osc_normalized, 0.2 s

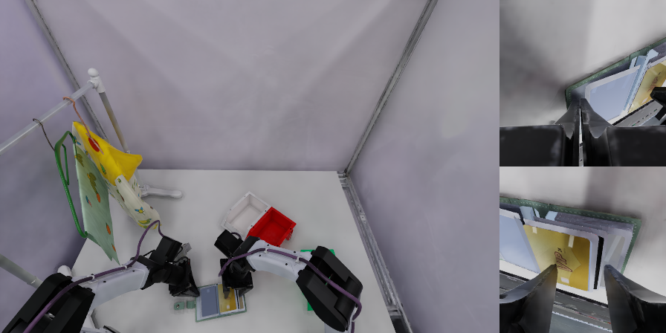R 170 -7 31, -6 25 -97, 16 -95 -25, 44. L 176 119 15, 9 -53 -84, 15 -83 54, 0. Camera -59 -36 893, 68 -3 -73, -1 -100 3

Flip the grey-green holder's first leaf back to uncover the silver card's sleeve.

[-0.004, 0.013, -0.003, 0.000, 0.000, 0.000, -0.05, 0.004, 0.003, 0.000, 0.000, 0.000, 0.000, 1.00]
